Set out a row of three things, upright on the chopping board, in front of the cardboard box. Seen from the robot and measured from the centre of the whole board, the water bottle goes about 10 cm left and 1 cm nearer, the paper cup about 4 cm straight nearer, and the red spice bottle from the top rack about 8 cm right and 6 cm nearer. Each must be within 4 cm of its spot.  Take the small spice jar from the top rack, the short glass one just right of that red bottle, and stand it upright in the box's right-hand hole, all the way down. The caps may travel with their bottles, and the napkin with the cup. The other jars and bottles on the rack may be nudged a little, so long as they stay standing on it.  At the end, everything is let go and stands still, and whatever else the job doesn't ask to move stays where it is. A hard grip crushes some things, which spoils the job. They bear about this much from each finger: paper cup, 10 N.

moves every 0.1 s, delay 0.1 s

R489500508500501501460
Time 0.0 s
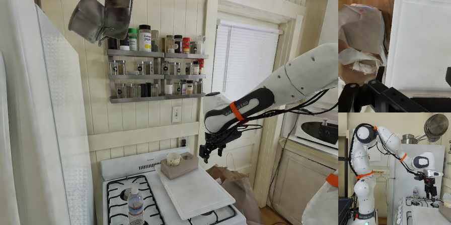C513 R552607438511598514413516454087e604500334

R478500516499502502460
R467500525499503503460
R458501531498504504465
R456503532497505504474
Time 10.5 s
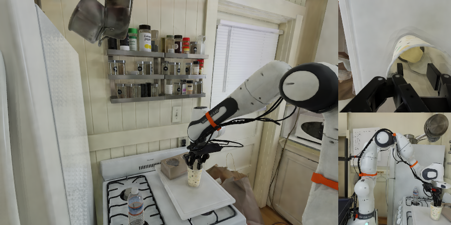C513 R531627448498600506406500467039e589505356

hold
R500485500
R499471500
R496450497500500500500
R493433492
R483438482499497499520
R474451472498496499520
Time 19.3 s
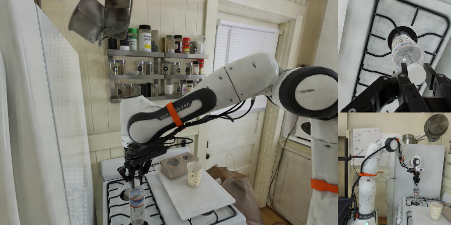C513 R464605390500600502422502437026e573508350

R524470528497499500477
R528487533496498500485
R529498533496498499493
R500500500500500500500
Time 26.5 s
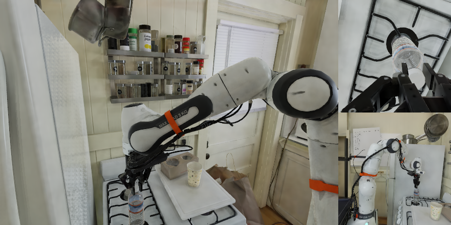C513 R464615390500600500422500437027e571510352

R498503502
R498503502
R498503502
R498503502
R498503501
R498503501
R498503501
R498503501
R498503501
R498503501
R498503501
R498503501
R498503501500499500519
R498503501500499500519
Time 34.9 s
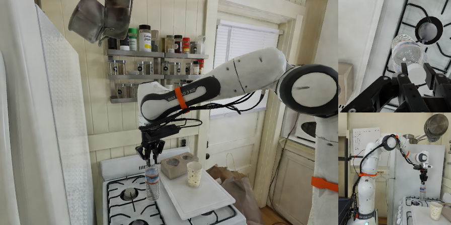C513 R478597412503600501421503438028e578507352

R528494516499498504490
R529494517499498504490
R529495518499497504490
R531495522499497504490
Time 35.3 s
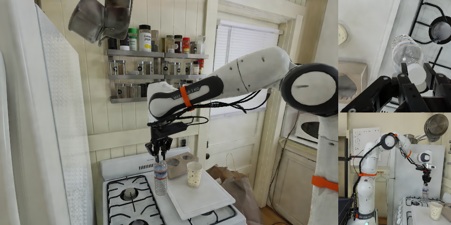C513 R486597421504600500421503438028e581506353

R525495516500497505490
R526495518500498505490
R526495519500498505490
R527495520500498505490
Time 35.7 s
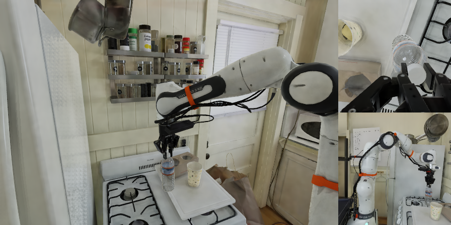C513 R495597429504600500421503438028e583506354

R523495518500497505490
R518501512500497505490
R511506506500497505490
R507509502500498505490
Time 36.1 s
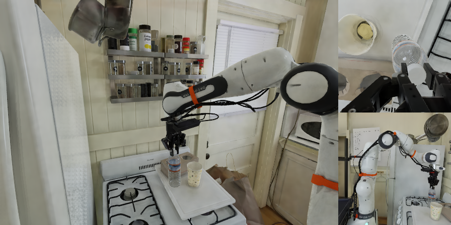C513 R503598437504600500421503438028e584506355

R504509501500498505490
R503508501500498505490
R501506502500497506490
R501505502500497506490
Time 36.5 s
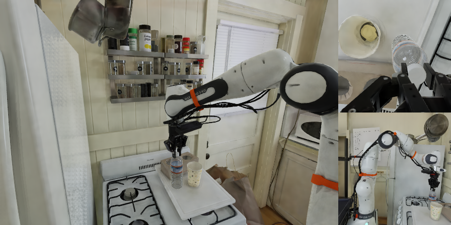C513 R505602438504600499421503438028e584506355

R500505502501498505490
R500505502501498505490
R499504502500498505490
R499505500500498504490
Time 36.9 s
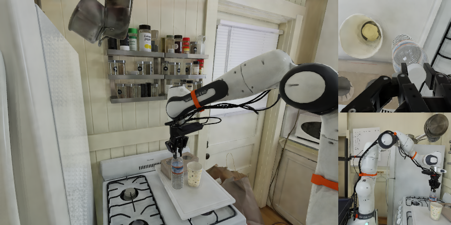C513 R506603439503600500421502438028e585506355

R499504500500498504490
R498504499500498504490
R498504499500498504490
R498504499500498504490
R499504499500498504490
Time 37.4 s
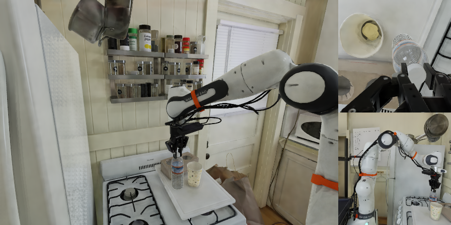C513 R506603440503600500422502438028e585506355

R499504497500499503538
R499504496500499502538
R499504495500499501538
R500502495500499501530
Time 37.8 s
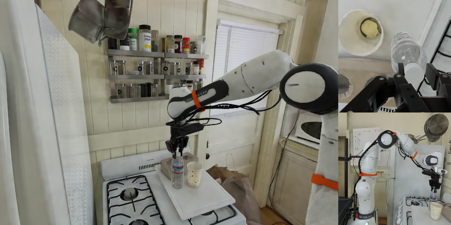C513 R506604440500600500422500437041e585505355

R499499496500500501521
R499496497500500501512
R500495498
R500496498
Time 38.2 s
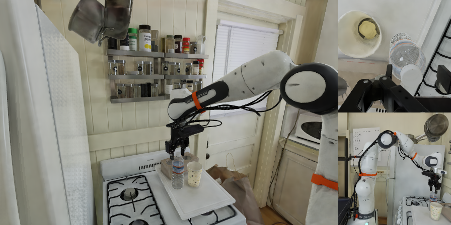C513 R506605440499600500422499437066e585505355

R501498498
hold
hold
hold
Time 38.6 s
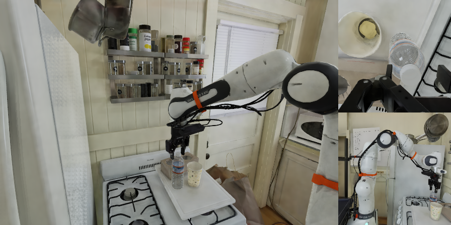C513 R506604439499600500423499437066e586505354

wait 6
R499483501
R499467501
R501444505502500501500
R503427510504500502500
R507420518509501505488
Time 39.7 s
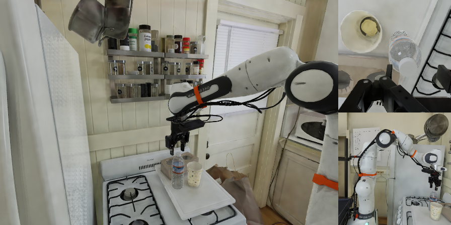C513 R506596440498600501423499437066e587504352

R512419526512502507488
R517423532515503508490
R519427536516503509500
R518429539518503509500
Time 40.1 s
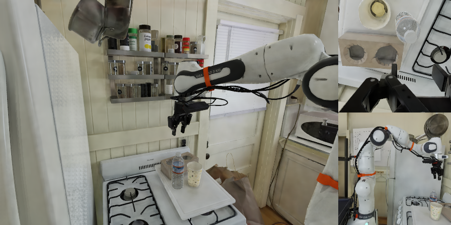C513 R507571446489598514421500438054e593502346

R516430541520503510500
R515430542520503510500
R516429542521503510500
R516428542521503509500
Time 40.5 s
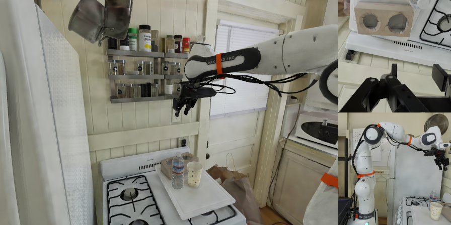C513 R511550456477592532419501441054e598501340

R517428542522503509500
R517428542522504509500
R517429543522504509500
R517429543522504509500
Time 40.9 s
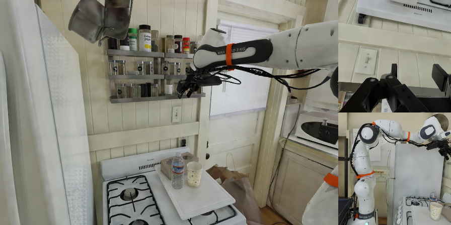C513 R514527467467579551417502444054e601501337

R516429543522504509500
R516429543521504509500
R515428543521504509500
R515428543521503509500
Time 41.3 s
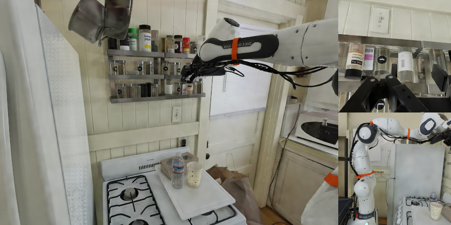C513 R518505477460562568415502447054e602501336

R513428545521503509500
R511429546520503510500
R509429548520503510500
R508429549520503510500
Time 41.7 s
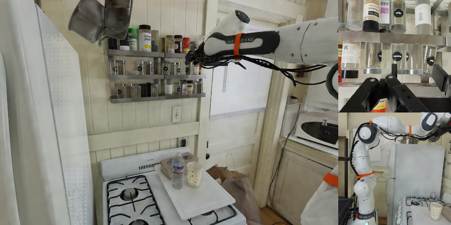C513 R523483486456541580413503451054e602501339

R507428550520503510500
R507427550519503510500
R506427550519503510500
R505432547518503508500
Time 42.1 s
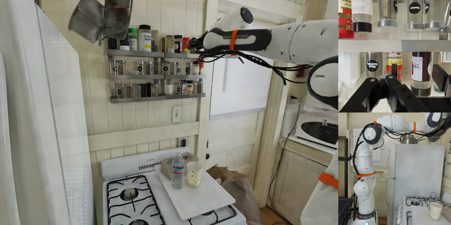C513 R527462497455519587411500454054e598502347

R504437545516502507500
R500458535511501504500
R497475527508501502500
R495488519505501500500
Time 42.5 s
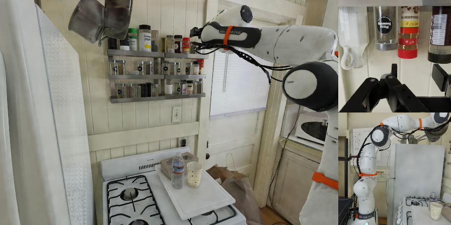C513 R529446505456504590410499456054e593504357

R495494514503500500500
R496497511
R497498510
R497499509
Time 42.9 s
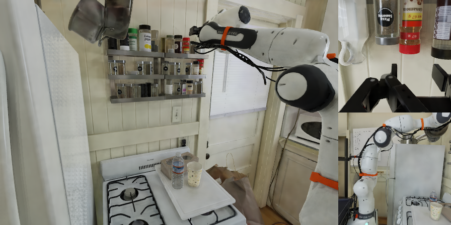C513 R529443507456501590410499456054e592506361

R498500506
R499500503
hold
hold
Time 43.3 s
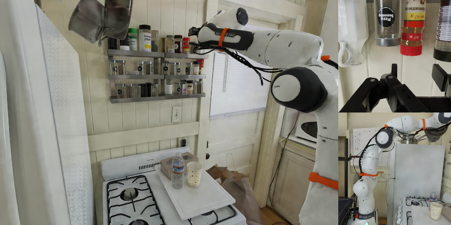C513 R528444510456500590410500456054e591507363

R501499498
hold
hold
R500502499
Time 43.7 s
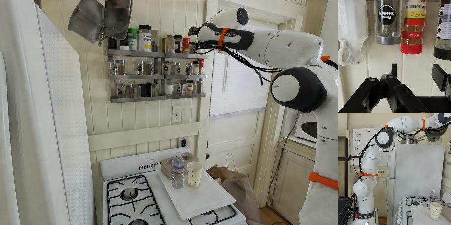C513 R528443510456500590410500456054e591507363

R500502499
R500502499
R500502499
R500502499
R500502499
R500502499
R500502499
R500502499
R500502499
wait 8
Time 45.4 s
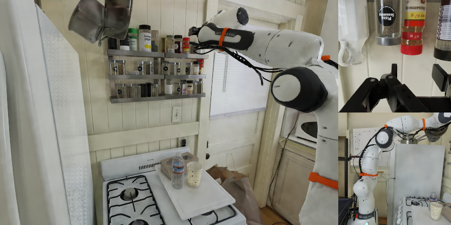C513 R528443509456500590410500456054e591507363

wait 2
R494499509
R489498518501500500500
R485497527502500501500
R482494535504499502500
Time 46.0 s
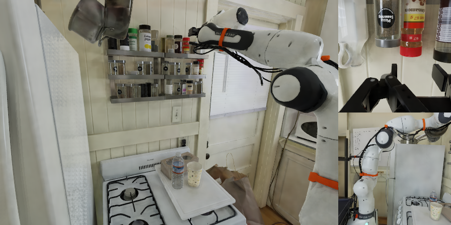C513 R527444510456501590410500456054e590507364

R485494531504500502500
R487493531504499502500
R489492529504499502500
R490490526505499502500
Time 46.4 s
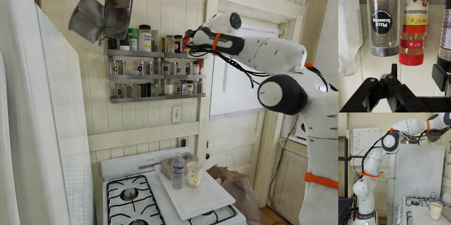C513 R523445517455500589411500455054e586512372

R492491520504499502500
R493494517504499502500
R493497515504499501500
R494498513504499501500
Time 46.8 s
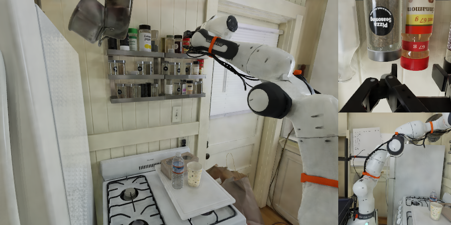C513 R521444522455498589411500454054e583517380

R495499511503499501500
R495500511503499501500
R495501510503499501500
R495502510503499501500
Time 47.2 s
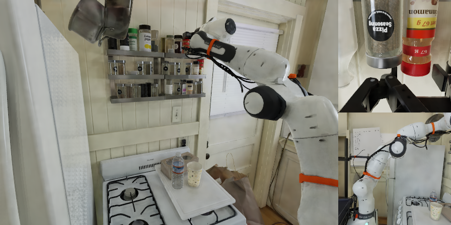C513 R520445524454496589411500454054e582520383

R496501508503500501500
R498499507503500501500
R498496505503500501500
R499496504503500501500
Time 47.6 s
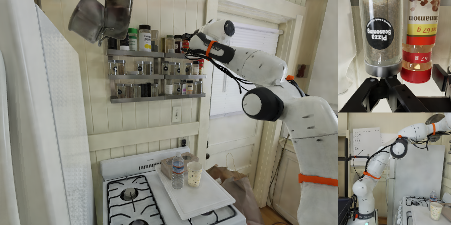C513 R519447525453496588411500453054e582521384

R499496504503500501500
R499497504
R499496504
R499496502
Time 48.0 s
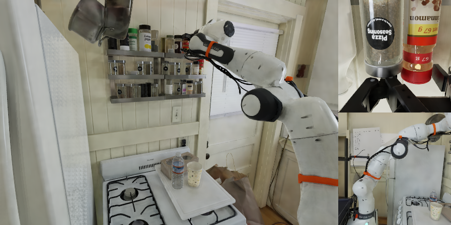C513 R519447526453496588411500453054e581522385

R499496501
R500497500
R500497499
R500498498
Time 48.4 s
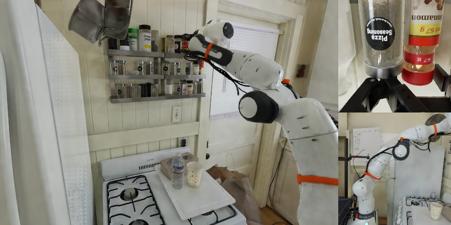C513 R519446527454494588411500453054e580524387

R500498498
hold
hold
hold
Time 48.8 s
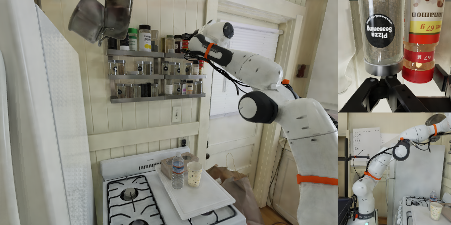C513 R519446526454493588411500453054e580524387

hold
R500501499500500500460
R500501499500500500460
R500501499499500500460
R500502500499500499460
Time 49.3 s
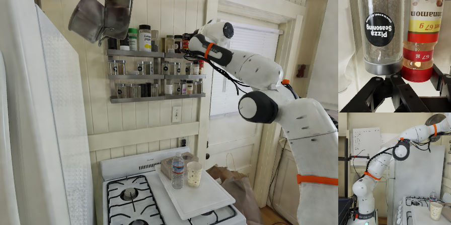C513 R519445526454493588412500453043e580524387

R500502500499500499460
R500502500499500499460
hold
hold
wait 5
